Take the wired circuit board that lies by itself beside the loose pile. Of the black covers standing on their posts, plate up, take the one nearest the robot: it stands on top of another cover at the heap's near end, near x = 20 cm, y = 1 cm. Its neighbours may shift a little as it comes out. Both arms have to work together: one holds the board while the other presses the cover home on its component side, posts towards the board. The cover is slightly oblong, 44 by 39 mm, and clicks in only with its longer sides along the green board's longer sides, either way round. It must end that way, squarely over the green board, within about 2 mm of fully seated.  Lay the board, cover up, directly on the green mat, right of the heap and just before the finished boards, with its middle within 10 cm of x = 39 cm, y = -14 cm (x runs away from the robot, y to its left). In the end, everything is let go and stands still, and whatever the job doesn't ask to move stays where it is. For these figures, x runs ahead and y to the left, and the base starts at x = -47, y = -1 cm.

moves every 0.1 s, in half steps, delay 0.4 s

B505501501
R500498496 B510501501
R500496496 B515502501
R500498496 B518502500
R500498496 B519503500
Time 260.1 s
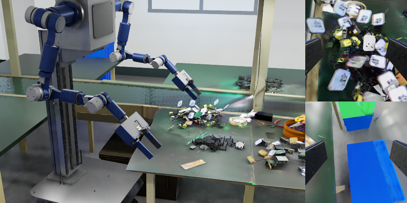C520 R505678587569567473463501407086e383627631 L570679768568569473463500407086e453627819 E500556

R501496497 B519503500
B519503500
B519503500
B519503500
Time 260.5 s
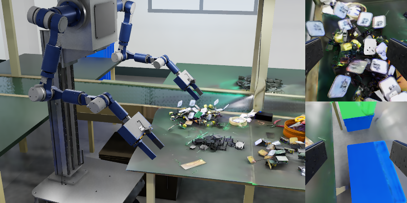C520 R508678586569567474463501407086e386627630 L574679767568569473464500407086e456627818 E500556

B519503501
B519503500
B519503500
B519503500
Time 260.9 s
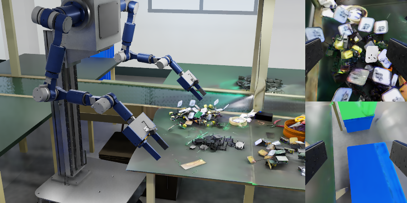C520 R513678585569567474463501407086e391627629 L578679766568569473464500407086e460627817 E500556

B519503500
B519503500
B519503500
B519503500
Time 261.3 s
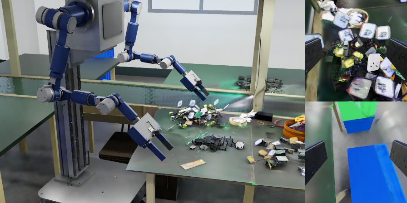C520 R518678584569567474463501407086e396627628 L583679765568569473464500407086e465627816 E500556

B519503500
B519503500
B519503500
B519504500
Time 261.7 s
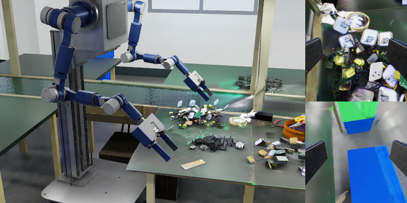C520 R523678583569567474463501407086e401627627 L588679763568569473464500407086e470627815 E500556

B519504500
B519503500
B519503500
B519503500
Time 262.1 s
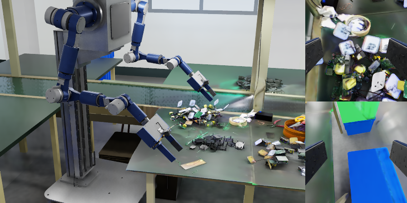C520 R528678581569567474463501407086e406627625 L593679762568569473464500407086e475627814 E500556

B519503500
B519503500
B519503500
B519503500
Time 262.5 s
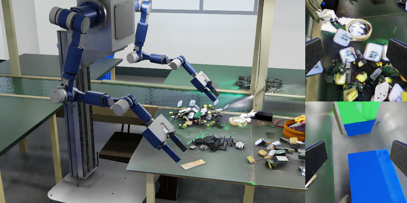C520 R532678580569567473463501407086e411627624 L598679761568569473464500407086e480627812 E500556

B519503500
B519503500
B519503500
B519503500
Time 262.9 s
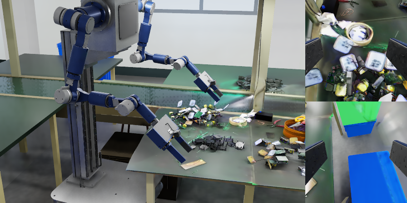C520 R537678579569567473463501407086e415627623 L603679760568569473464500407086e485627811 E500556

B519503500
B519503500
B514503500
B509502500
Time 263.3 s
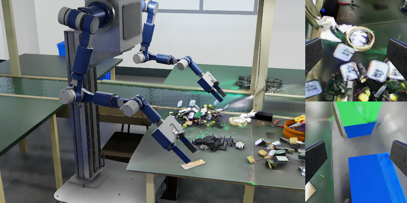C520 R542678578569567473463501407086e420627622 L608679759568569473464500407086e490627810 E500556

hold
hold
hold
hold
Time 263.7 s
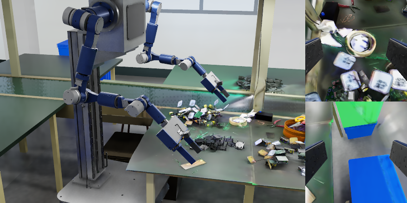C520 R547678577569567473463501407086e425627621 L612679758568569473464500407086e494627809 E500556

R500502513501498502464 L488500496501502502464
R502506527501496502464 L476500492501502504464
R506510562500494504485 L448500481505506509485
R508514591501490508500 L423502471509510514500
R511518622502486512500 L399502463511512517500
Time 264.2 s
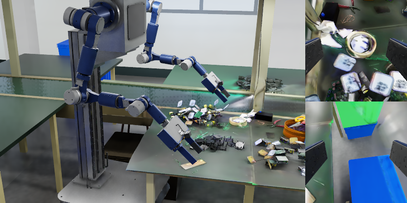C520 R547678577569568474463501407076e426627622 L613679758568569474464500407076e494627809 E500556

R513520638500482513500 L384502458514514520500
R515520648503480514500 L376504454517516522500
R514520646503482514500 L376500454517516522500
R514520646501482515500 L376500454517516522500
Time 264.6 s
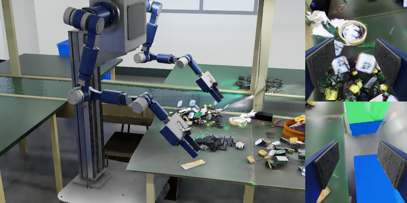C520 R549681592567571478469500405051e427627629 L600680753561575474458502409052e490627808 E500556

R514520646501480515500 L378502454518516519500
R514522646503480514500 L379512455520516518500
R514526646503480514500 L377520456520518518500
R515530644501482515500 L379530455520518518500
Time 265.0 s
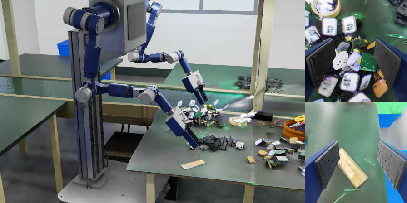C520 R551685622562578487483498402051e432626643 L574680743545587477447505415052e482627803 E500556

R514532642501482515500 L381538457521516518500
R512528619502480512500 L401540464523516515500
R510526595502480512500 L421538472521516516500
R507520559502484510500 L453536483518512513500
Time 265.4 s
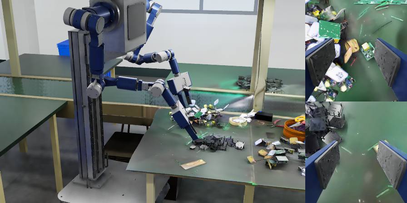C520 R554691653554584497498498400051e440621655 L548683734530594485436509424052e476626794 E500556

R506514532501488508500 L475536490514510510500
R502510512500492506500 L490526495510508505500
R501506504500496504500 L499516498505504502500
L502508499
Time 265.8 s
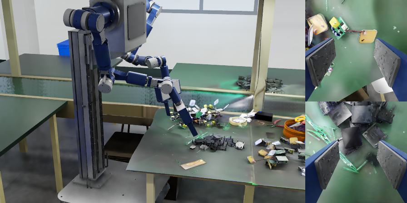C520 R556697677545589505512500401051e450616662 L529692727518598498427512433052e473625786 E500556

hold
hold
hold
R505508496500494500500 L498510494503500503500
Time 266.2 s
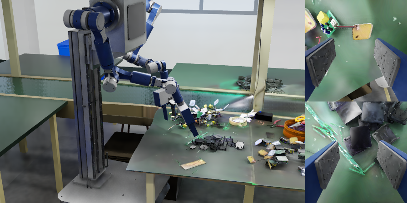C520 R556699679542591507517500401051e454615661 L527697727514599504423514437052e476625782 E500556

R510514492500488500500 L495520491506500504500
R514522491500488500500 L496530489505500502500
R516528492500488500500 L496538489505500502500
R518530496500492500500 L498540494
R516528498 L501538497501500502500
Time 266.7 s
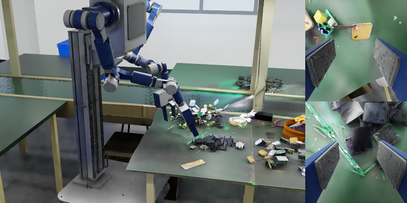C520 R557700679541591509520501402051e455615660 L526699726513599506423514438052e477624781 E500556

R513522501 L503532501
R509518501 L504524500
R506512500 L503518501
R504508500 L501512502
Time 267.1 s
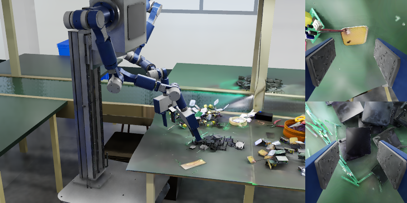C520 R560706678540591512527500404051e461615655 L525706724511599508422514438052e479624778 E500556

R503504501 L501506502
hold
hold
hold
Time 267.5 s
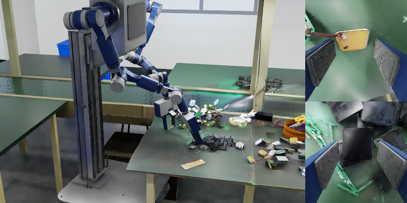C520 R562710678540591512527500404051e464614654 L526711724511599508422514438052e481624778 E500556

R500500500500498500460 L500500500500500500460
R500500500500498500460 L500500500500500500460
R502500499500500500463 L500500500500500500463
R500500500500500500463 L500500500500500500463
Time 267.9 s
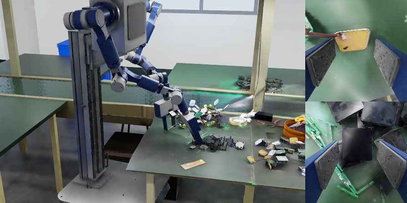C520 R562710678540591512527500404050e465614654 L526712724511599508422514438052e481624778 E500556

R500500500500500500463 L500500500500500500463
R500490500 L500490500
R500482500 L500480500
R500464500500496500490 L500472500502506499490
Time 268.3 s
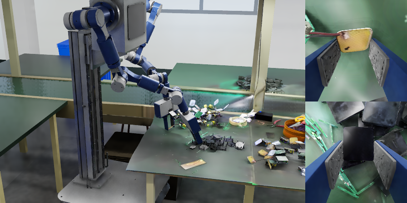C520 R562710678540591512528500404038e465614654 L526712724511599508422514438038e481624778 E500556

R497450499500494500490 L500464500501510497490
R496442500499482498490 L507464495498528490490
R489442500497470499490 L512468491501544485490
R485444495497458497490 L523484483499558481490
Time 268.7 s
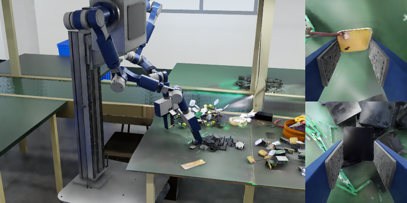C520 R562707678540591512528500404038e464614654 L526709725511599509422514439038e480624779 E500556

R485444493497448497490 L534496472495568476490
R484450491495446498490 L540504470491570476490e519512561
R486454492494446496490 L541506468490572478490e519508561
R485474493496446495490 L541508468486570480490
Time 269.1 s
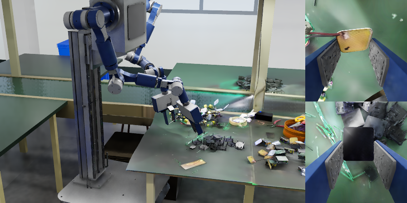C520 R560695678538591518544499410038e461616651 L527703723520598505410520461038e481626783 E500556

R485490493497446497490 L542508465483570483490
R482498492495448498490 L544506464481572484490e566496574
R486498490494448496490 L545506466480572486490e574490566
R486500492495452498490 L540506470479562491490
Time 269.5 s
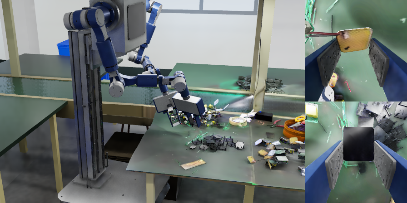C520 R557685677531590530577494436038e462618641 L536703716534593483407536509038e487628796 E500556

R487498494497456497490 L541504472480556492490
R492498496497470499490 L529502481488540496490
R496500495498484501490 L524500489493522498490e533490503
R499498498500492500490 L508500493496510500490e496502495
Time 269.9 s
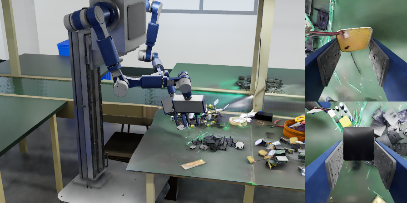C520 R554684676520591537595490471038e468616632 L545704707526584453427549548038e502627811 E500556

hold
hold
hold
hold
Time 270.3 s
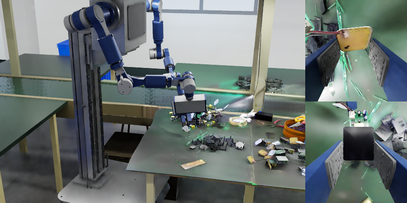C520 R552684675514591539599489491038e472614628 L550705703514579441443556560038e518623816 E500556

R501500508499498498490
R503500514
R505502524497496499490
R508500533495496498490
R509502537497496497490
R510508539497494497490
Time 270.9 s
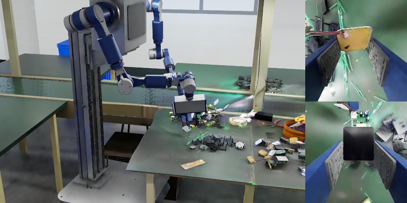C520 R552684676514591539599489492038e472614628 L550705703514579440443556560038e517623816 E500556

R510512533
R509512529
R506512515
R504510505
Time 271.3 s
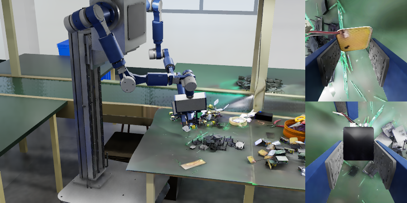C520 R553685682514592537599487495038e474612632 L550705703514579440443556560038e517623816 E500556

R503506501
hold
hold
hold
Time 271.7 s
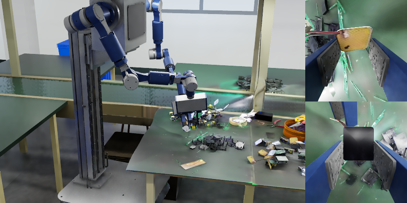C520 R554688687514592536599487497038e476610636 L550705703514579440443556560038e517623816 E500556

hold
R502500499499498498490
R503500501
R503504501
R502508499
R500508500
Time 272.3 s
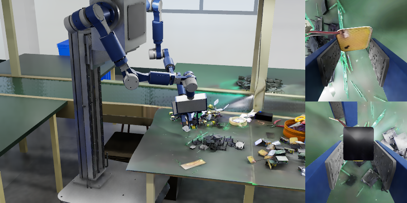C520 R555688687514592536599486497038e476610636 L550705703514579440443556560038e517623816 E500556

R500506500
R502508499
R502510499
R502510499
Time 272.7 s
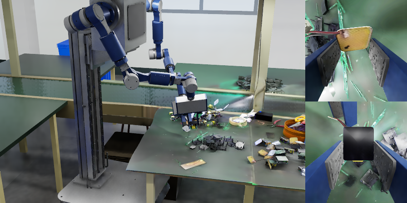C520 R555689687514592536599486498038e477610636 L550705703514579440443556560038e517623816 E500556

R502508499
R502506499
R502506499
R502508499
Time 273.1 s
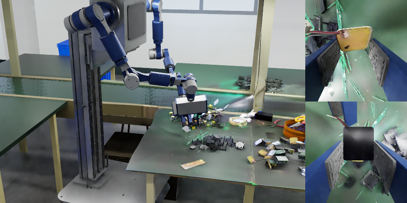C520 R555691687514592536599486498038e477610636 L550706704514579441442555560038e517623816 E500556

R502506499
R502504499
hold
hold
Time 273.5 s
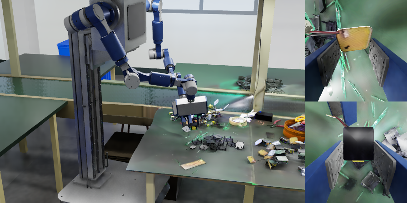C520 R555692688514592537599486497038e477609637 L550706704514579441442555560038e517623816 E500556

hold
hold
R500494500
R500488500
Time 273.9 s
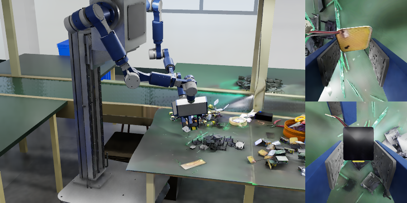C520 R555693688514592537599486497038e478609637 L550706704514580441441555560038e517623816 E500556

R499494498 L500500500500500500514
L499500503500500500513e486504497
L499500503501500502510e486504497
hold
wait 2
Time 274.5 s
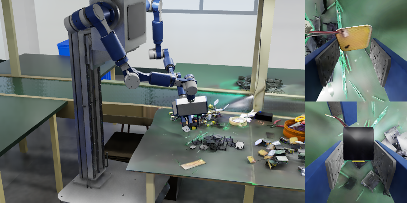C520 R555692687514592536599486497038e477609637 L550705704514579440443556561046e517623815 E500556

L498486511
L495472521
R496498489 L495468527
R492498479502504499490 L496466529e476500528
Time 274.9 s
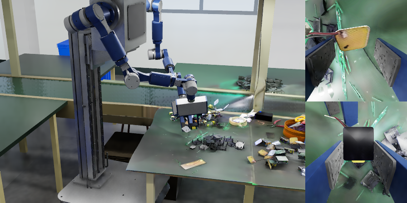C520 R555692687514592536599486497038e477609636 L550705704513579440443555560052e516624816 E500556

R486498452507522495490 L497460533e473498529
R482496430511538489490 L495458534
R493500411518558485490 L498462530
R508498401523572481490 L501466527
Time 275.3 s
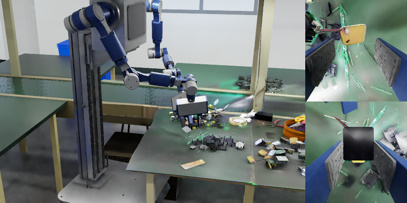C520 R555692686515592536599485497038e475611635 L549699707513579440443556560052e515623820 E500556

R522498392525578480490 L501466527
R535498391525578480490 L501466527e489494521
R540502389524578478490 L503476520e483498513
R541504391526580478490 L500484513
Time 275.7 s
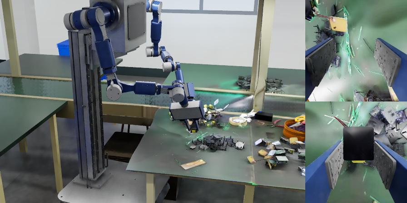C520 R555690671536586537590479462038e458621629 L549691713514579440443556560052e512621827 E500556

R544522407527580480490 L498492507
R550536422527580480490 L499498503
R558542449523572481490
R561546469521566482490
